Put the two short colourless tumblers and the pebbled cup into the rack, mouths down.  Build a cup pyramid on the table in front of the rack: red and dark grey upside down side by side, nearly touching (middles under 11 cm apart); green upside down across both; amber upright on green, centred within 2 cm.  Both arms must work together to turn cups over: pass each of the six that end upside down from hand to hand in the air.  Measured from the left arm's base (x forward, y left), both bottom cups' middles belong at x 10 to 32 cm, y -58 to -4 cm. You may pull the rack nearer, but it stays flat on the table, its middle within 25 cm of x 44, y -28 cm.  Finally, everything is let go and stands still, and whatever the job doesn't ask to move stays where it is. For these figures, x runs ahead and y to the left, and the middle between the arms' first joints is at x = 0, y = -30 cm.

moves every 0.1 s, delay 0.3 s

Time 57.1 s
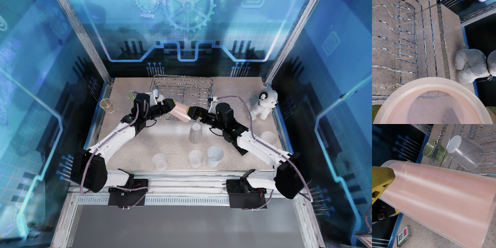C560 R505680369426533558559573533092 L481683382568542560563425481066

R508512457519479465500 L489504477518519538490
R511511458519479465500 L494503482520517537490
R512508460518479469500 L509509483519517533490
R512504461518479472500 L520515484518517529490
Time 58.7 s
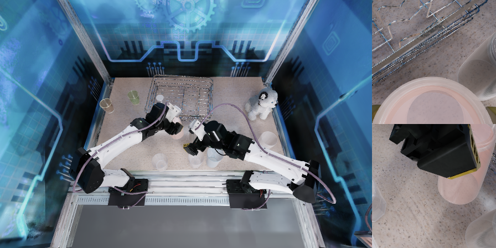C560 R503685338431559542553501585092 L486698366549571551573498432066

R500501499 L499497500
L499497500
L500497500
L500497499
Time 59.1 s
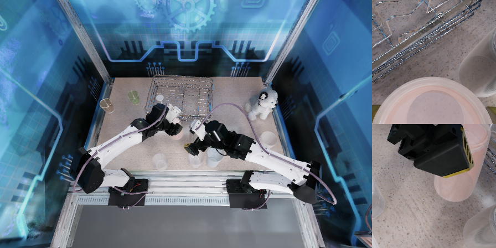C560 R504684338432560542554501584092 L486699366548572550573499432066

L500498499
L499498500
hold
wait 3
L506499504502499498490
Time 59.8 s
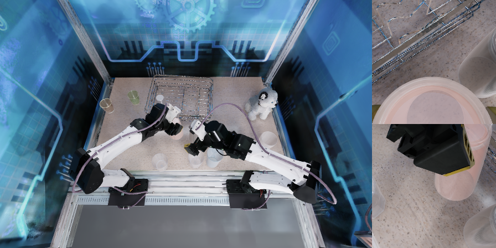C560 R504685337433560542553501585092 L486698366548571551573499432066

L512498509505498497490
L517506510504499497490
L522516508503499497490
L521531504499500499490
L517541501497499501490
L510539500496499502490
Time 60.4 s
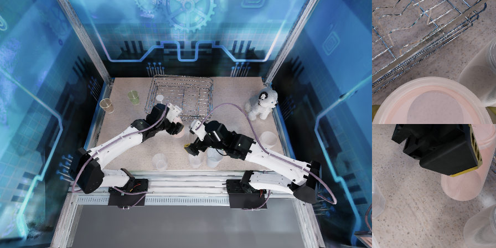C560 R504685337433560542553501585092 L488697367550568554573501431066

L506533499496498502490
L503523501497498501490
L503518501
L503513501
